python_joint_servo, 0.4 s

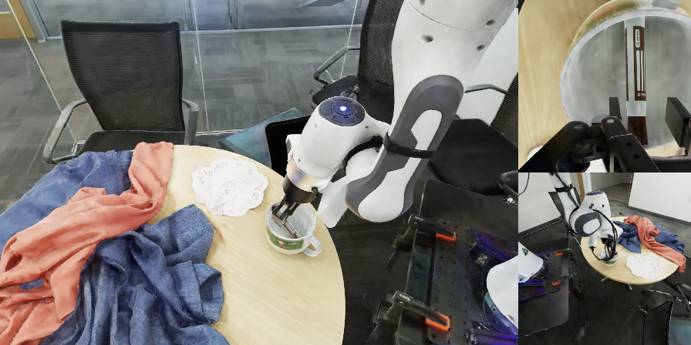R joints 7 27 -11 -146 -20 187 29, 490 -10 92, 24 -5 -97, 21 98 0, 41. Camera 349 462 723, 29 -65 -71, -91 -42 1
arm.servo_j([0.125, 0.475, -0.184, -2.549, -0.341, 3.260, 0.504])
arm.gripper.move(0.041)

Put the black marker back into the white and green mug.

arm.servo_j([-0.005, 0.136, -0.044, -2.673, -0.287, 3.026, 0.417])
arm.gripper.move(0.086)
